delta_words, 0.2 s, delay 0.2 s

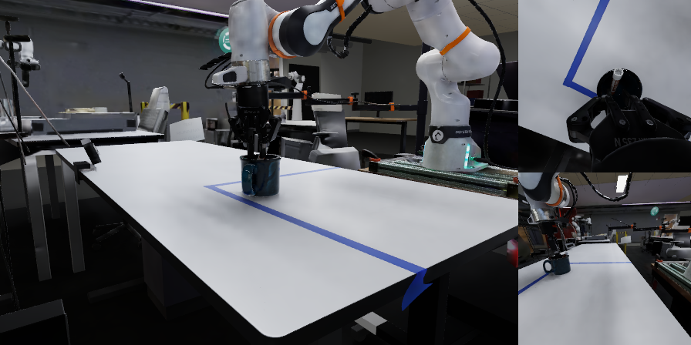R -7 116 873, 6 99 11, 88 0 -47, 31. Camera 218, 0 19 98, 100 1 0

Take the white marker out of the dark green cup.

R right 4 down 18 away 3 tipnear 1 tipleft 1 close 1
